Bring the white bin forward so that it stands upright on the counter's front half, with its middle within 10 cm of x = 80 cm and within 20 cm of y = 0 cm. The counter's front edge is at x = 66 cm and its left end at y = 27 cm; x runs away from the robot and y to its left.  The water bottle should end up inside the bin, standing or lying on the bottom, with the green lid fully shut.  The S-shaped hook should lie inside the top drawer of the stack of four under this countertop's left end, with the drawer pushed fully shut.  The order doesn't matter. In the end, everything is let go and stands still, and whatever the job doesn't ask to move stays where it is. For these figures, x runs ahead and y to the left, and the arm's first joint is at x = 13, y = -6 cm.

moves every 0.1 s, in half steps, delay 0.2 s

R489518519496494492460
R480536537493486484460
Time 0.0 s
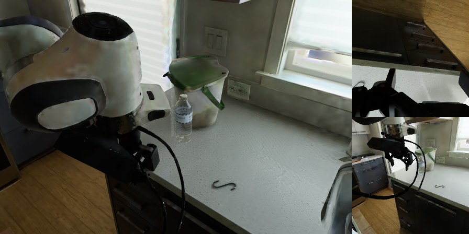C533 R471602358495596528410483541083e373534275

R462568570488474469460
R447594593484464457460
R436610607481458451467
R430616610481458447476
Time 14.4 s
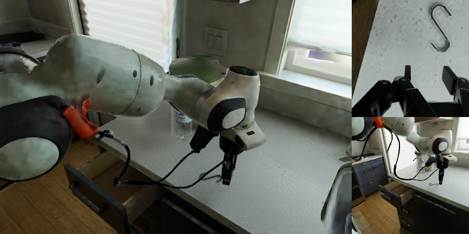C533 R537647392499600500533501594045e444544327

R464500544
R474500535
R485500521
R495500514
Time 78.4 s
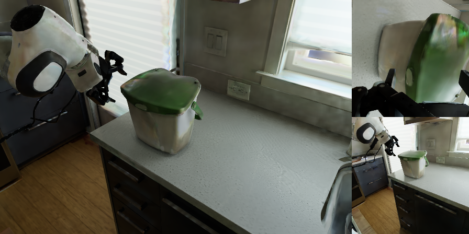C533 R456592432531575559535433566084e372527299

hold
hold
hold
hold
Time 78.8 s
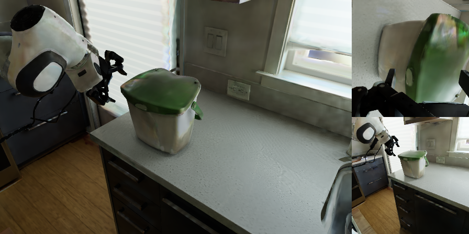C533 R456592432531575559535433566084e372527299

hold
hold
hold
hold
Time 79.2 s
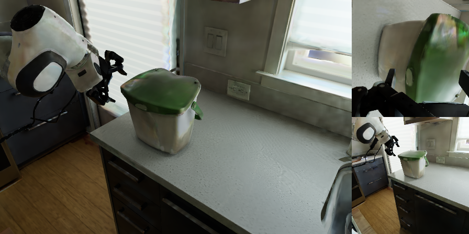C533 R456592432531575559535433566084e372527299

done
